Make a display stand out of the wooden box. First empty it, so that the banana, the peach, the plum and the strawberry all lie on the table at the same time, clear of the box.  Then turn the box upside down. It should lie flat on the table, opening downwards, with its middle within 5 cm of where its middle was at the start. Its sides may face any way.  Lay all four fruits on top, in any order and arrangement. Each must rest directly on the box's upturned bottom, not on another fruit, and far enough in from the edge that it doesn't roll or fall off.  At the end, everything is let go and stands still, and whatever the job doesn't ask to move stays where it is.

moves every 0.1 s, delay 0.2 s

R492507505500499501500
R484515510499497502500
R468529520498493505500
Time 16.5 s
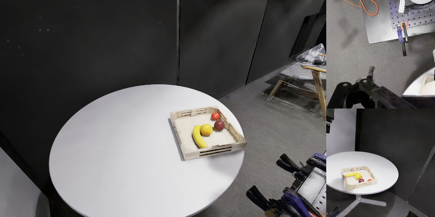C535 R622533351531595491412524458088e654468252

R454541527497490507500
R444551532496487509500
R439555535494485510500
R438557536493483512500
R437556538493482513500
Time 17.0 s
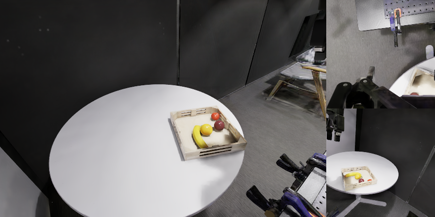C535 R607546360525597493417518447088e650464262

R437555539493481514500
R436552541493481514500
R436552542493480514500
R435552543493480514500
R436555543494480513500
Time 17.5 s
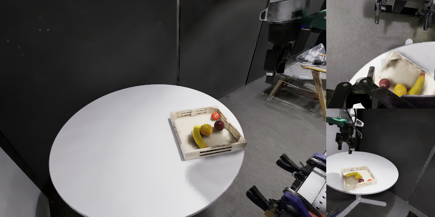C535 R585568371511599490431500428088e639461282

R436557544494481513500
R438560543495482512500
R440562543495483512500
R444564540496485510500
R447566537496487509500
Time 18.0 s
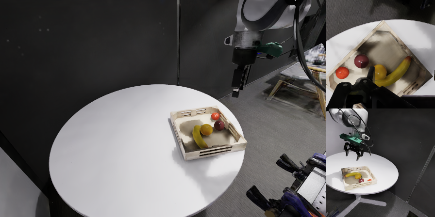C535 R565589383498599484451486414088e623466305

R456561531498491507500
R465556526499495505500
R476543520499498504500
R483532515500499503500
R488516512500499503500
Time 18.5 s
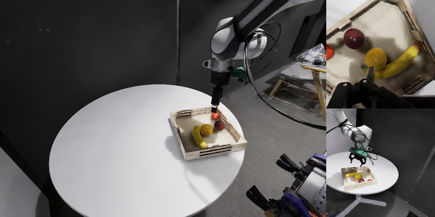C535 R552612391495598481461480410088e610477322

R491505510500500503500
R492499508500500504500
R493496507500500504500
R494496506500500503500
R495497505500500503500
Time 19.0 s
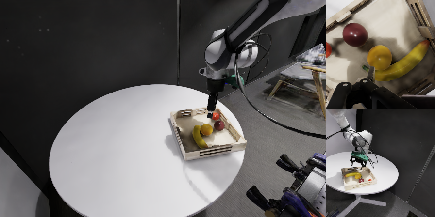C535 R550617393495598480462480410088e607482326

R495498504
R497499502
R498501501
hold
hold
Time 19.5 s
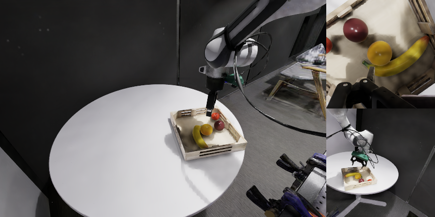C535 R549616394492598480462479410088e607482326

hold
hold
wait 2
R501509504504498498500
R502518507508496497500
R503535510515492494500
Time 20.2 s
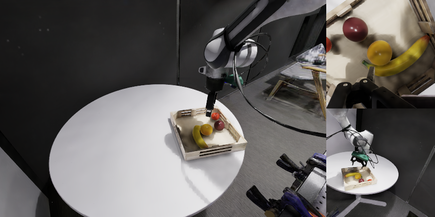C535 R548617395492598481463479410088e606483327

R506548510520489491500
R508555504516491491500
R507556499510495493500
R507546499505498495500
R508536503504499496500
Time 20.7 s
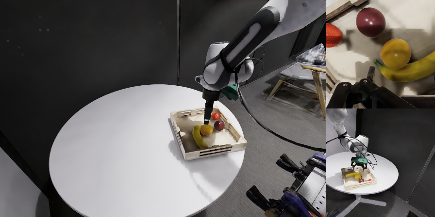C535 R547633398497600497471496404088e601488329

R507525505503500497500
R504517506503500497500
R503512505502500498500
R502509505502500498500
R502505504
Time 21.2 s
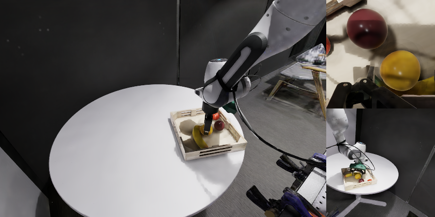C535 R549644397499600498471498404088e597495333

R503503504
R503501503
R503500503
R503499503502500498460
R503499503502500498460
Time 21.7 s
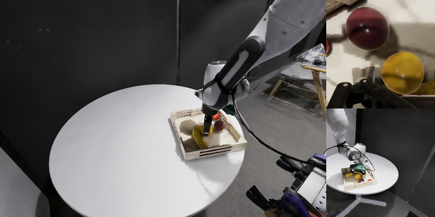C535 R549646397499600498471498404088e596496333

R503499502501500498460
R503500501501500498460
R502500501500500499460
R501500500500500499460
R501500499500500499460
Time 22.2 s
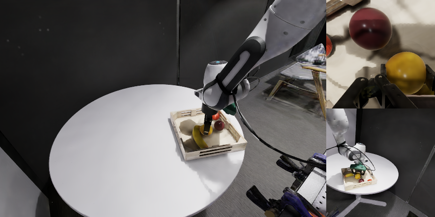C535 R549645398500600500471500404057e596496333

R501500499500500499460
hold
hold
hold
hold
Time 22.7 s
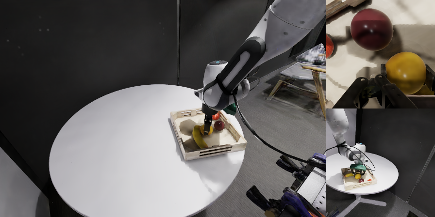C535 R549645399500600500471500404057e596496333

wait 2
R503489497
R505477495
R507454490
R507432485
R483432476500498500490
R459440469500497501490
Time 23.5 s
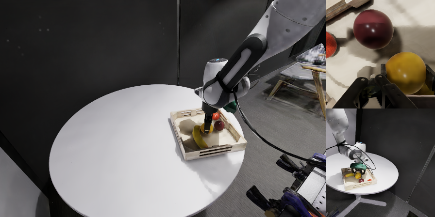C535 R550639399501600500471500404057e596493330

R437461465499496501490
R424480464499495500490
R418493470499494500490
R416499478500494500490
R414506484500495500490
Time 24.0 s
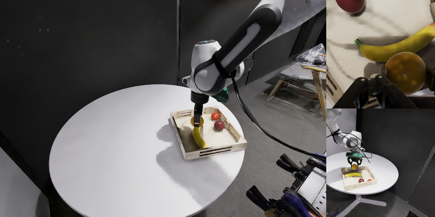C535 R528623387501600500476500403057e595487322

R414512487499495500490
R423527490499497500490
R433541493
R455548499
R472550504
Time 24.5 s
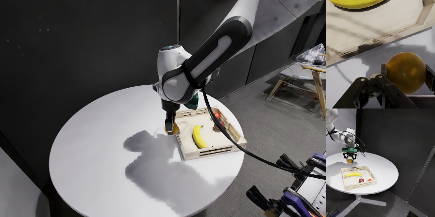C535 R500628378501600500482500402057e583498321

R485541507
R489530508
R490519508
R490513508501500503490
R491508507501500504490
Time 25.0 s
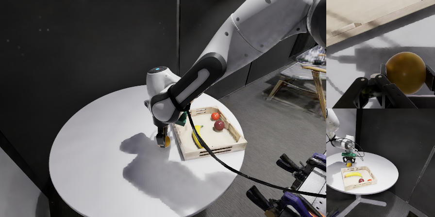C535 R495644377504600499482500402057e576511323

R492507506501500504490
R493504506500500503490
R493501505
R493500506
R494499505
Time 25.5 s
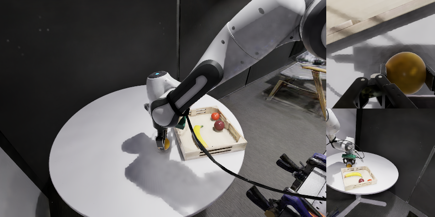C535 R495647378503600500482500402057e575514324

R495499504
R495499504
R495499503
R496500502
R497500500
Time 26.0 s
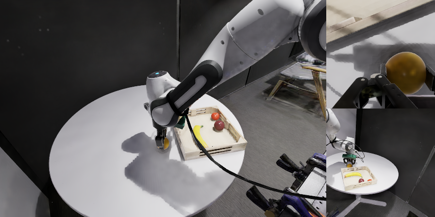C535 R494646379502600500482500402057e575515324

R498501499
hold
hold
hold
hold
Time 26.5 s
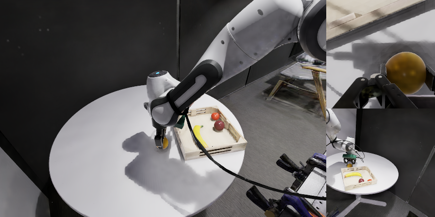C535 R493647379501600499482500402057e575515325

R501499500500499500520
R501499500500499500520
R501487500500500500520
R501475500500500500513
R506452502
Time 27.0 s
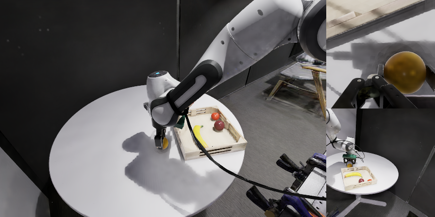C535 R493646379501600500483500402073e576514325

R513433502
R540433507499499498500
R565440510498498497500
R588461513498497497500
R600477513498497497500
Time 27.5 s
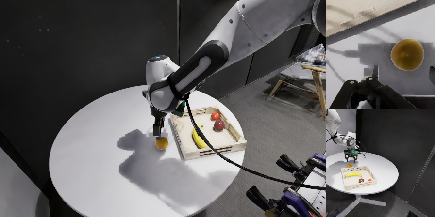C535 R495629385498600502484502401077e581505325

R602489513498497498500
R599493511498496499500
R595494511499496500500
R592493511499496500500
R588493510499496500500
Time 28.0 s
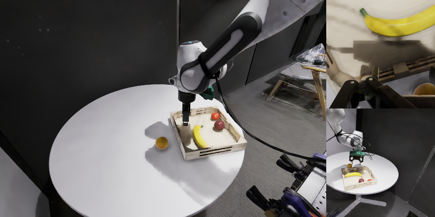C535 R528626397501600500488500401077e595491328

R585494510499496500500
R574496508
R564498506
R548498501
R535498498
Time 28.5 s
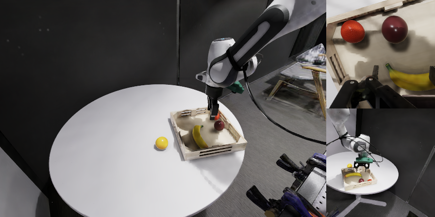C535 R558626406501600500492500400077e607486331

R521497494
R511495492
R506494491
R504494491
R504494492
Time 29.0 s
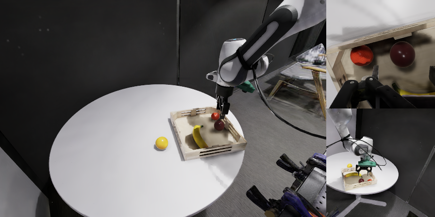C535 R566627407501600499493499400077e611484332

R505494492
R504494493
R503495494
R502497497
hold
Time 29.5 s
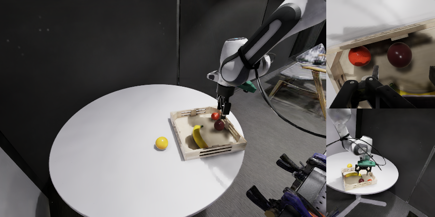C535 R567626406501600500493500400077e611483331

hold
R499502501
R499502502
R499502502
R499502502
R499502502
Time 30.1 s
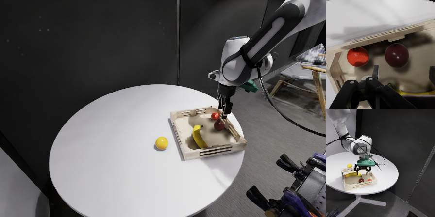C535 R567625405501600499493500400077e612482330

R499502502
R499502502
R499502502
R499502502
R499502502
R499502502
R499501502
R499500502
hold
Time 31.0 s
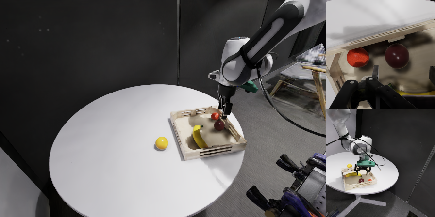C535 R567626405501600499492499400077e612482330

hold
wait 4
R500510499
R500520499
R500534499
R499544500
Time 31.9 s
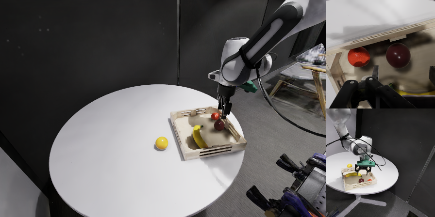C535 R567627405501600499492499400077e611484332

R499543501
R498539503
R498529504
R497521504
R497514504
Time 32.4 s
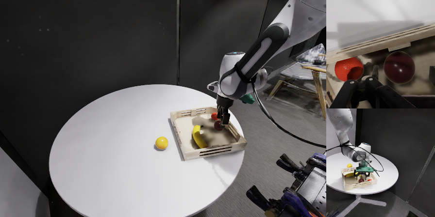C535 R568641404501600498492498400077e608490336

R498510504
R498505503
R499502502
R499501502
hold
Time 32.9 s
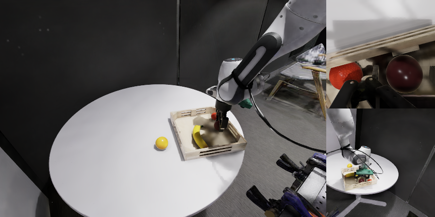C535 R567646405501600498492498400077e607494339

R499500501502499500460
R499500501502499500460
R500500500501499500460
R501500499501499500460
R501500499500499499460
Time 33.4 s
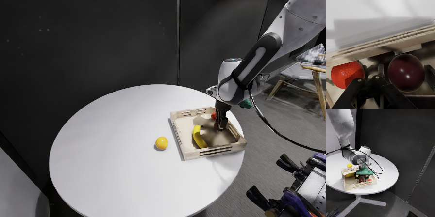C535 R567646405500600499492499400053e607495339

R501500499500499499460
R501500498500499499460
R501500498500500500460
hold
hold
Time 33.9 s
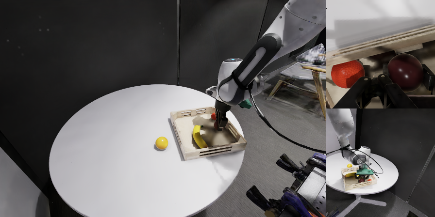C535 R567646406500600500493500400051e607494339

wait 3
R500489499
R498478500
R494456499
R491435498
R478433476499505499490
R468439455499510499490
R459459434498516499490
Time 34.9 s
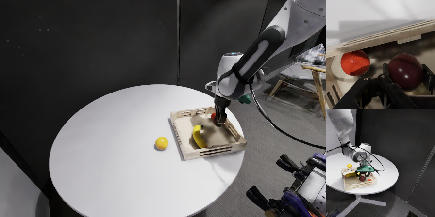C535 R564635407499600501492501400051e607489335

R456476422498520499490
R457487420498525499490
R458491423498528499490
R459492427499530500490
R459491431500531500490
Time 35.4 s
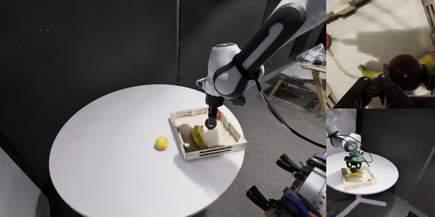C535 R546627381501600500469500405051e604480321

R458491432501530501490
R457491432500530501490
R457497433500526501490
R457504434500523501490
R465520448500516501490
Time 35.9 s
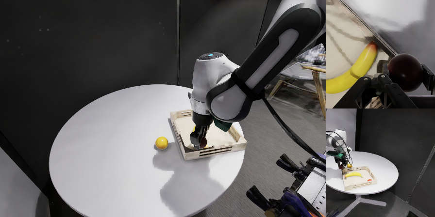C535 R528627354501600500438501421051e596479311

R473534461499510501490
R484542481499506500490
R491544495499504500490
R492537504499504500490
R491529507499503501490
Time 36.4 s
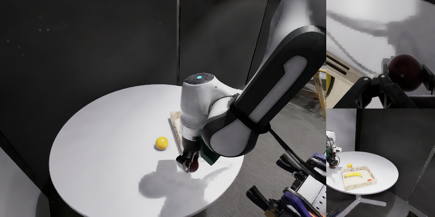C535 R521637337501600500430501429051e588483306

R490521506
R490515505
R490511504
R491508504
R491505504
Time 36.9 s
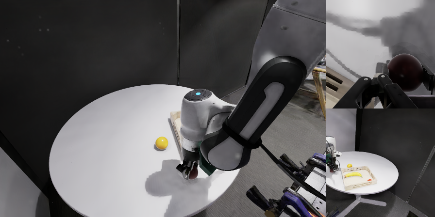C535 R521645338501600500429501429051e583489308

R491503504
R492502504
R492501503
R492501503
R492501503
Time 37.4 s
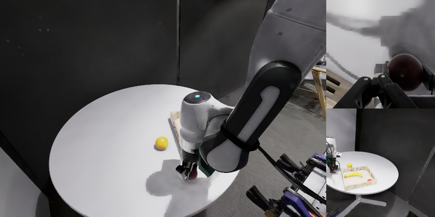C535 R520647338501600500429501429051e582490309

R494501503
R496501501
hold
hold
hold
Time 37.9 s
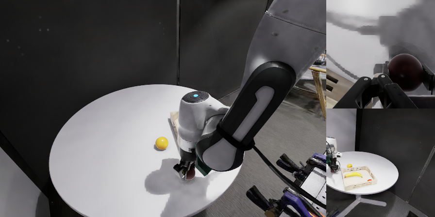C535 R518647339499600500427499431051e582491309

R502499499
R502499499
R501498499
R501498499
R500498499
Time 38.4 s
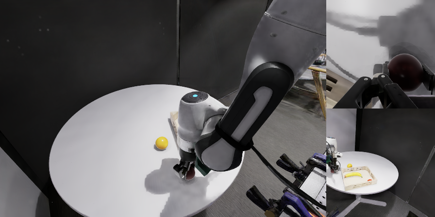C535 R518647339500600499428499431051e581491309

hold
hold
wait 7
R501499500500500500520
R501500500500500500520
R502488500500500500520
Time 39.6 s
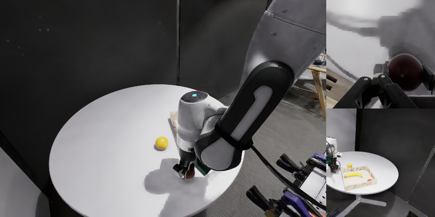C535 R518647339500600499428500430051e582490309

R502476500500500500513
R503454504500503500500
R506436508500506500500
R516437529501514500500
R526445549501521500500
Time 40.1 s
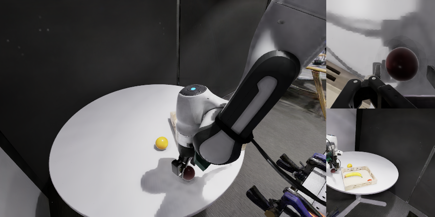C535 R517638340500600499427499431071e586486308

R535466567501527499494
R538485577500531499494
R536500578500531499494
R529507577501530499500
R521512568501525499500
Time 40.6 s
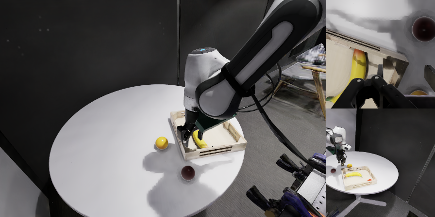C535 R528622363500600499410499457065e596479310

R514515560501521499500
R507517547501515499500
R503517537501511499500
R499515524501507499500
R497512514501505499500
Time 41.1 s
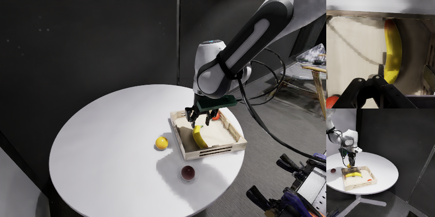C535 R536623384499600499402499479063e597482317

R496509509501503499500
R496508507
R497507506
R497507506
R498507505
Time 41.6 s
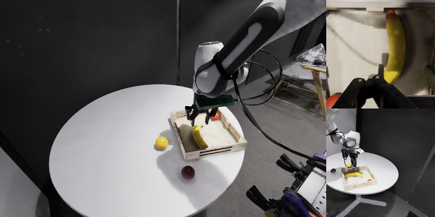C535 R536625386499600499402499482063e596484319

R498505504
R499503503
hold
hold
hold
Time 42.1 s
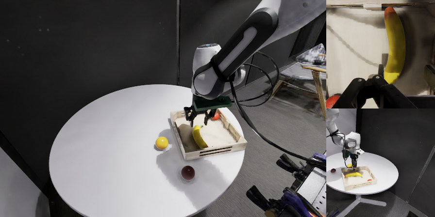C535 R535627388500600499401500483063e594485320

hold
R502499500
R502499500
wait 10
R501508496
R501518494500499500500
R501532494
R499545496500498501500
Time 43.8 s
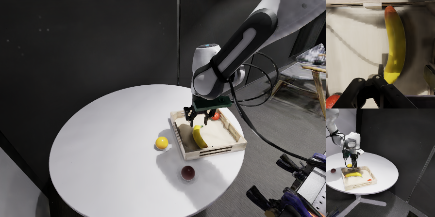C535 R536627387500600499401500483063e594486320

R497548499
R496546502
R495537504
R493528506
R491521507
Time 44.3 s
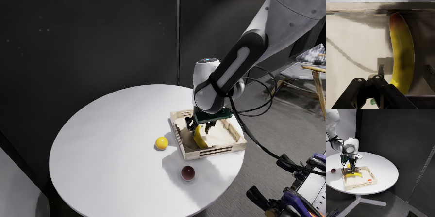C535 R538640384502600499402502482063e590491323

R491517508
R491513507
R491510507
R491509506
R492508506
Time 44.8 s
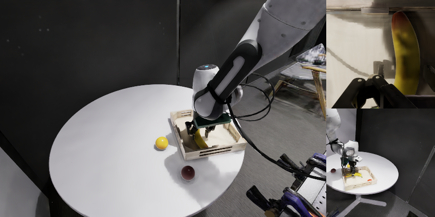C535 R538644385502600499402502482063e588494324

R492508505500499502460
R492508505500499502460
R493507505500500502460
R495506504500500502460
R497503502500501501460
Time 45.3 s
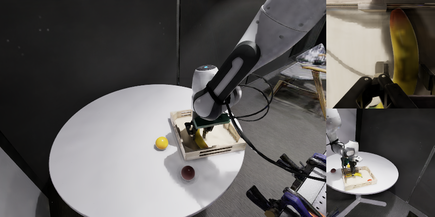C535 R536645386501600500402501481040e588495325

R499502500500501501467
R499502499500500500468
R500502499500500500468
R500502499500500500468
R500502499
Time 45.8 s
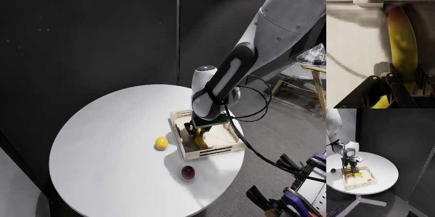C535 R536646386500600500402500482032e588496326

R500502499
R500502498
R499490502
R498478505
R494455507
R491433507
R478432484
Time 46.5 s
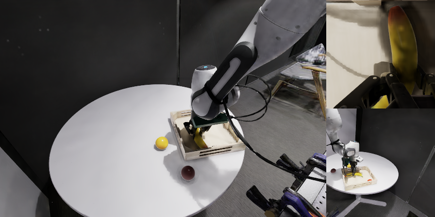C535 R534644388499600501402499482032e588495324

R467439460
R458458437499500497490
R455476423499501496490
R457487420500501496490
R461491423500501495490
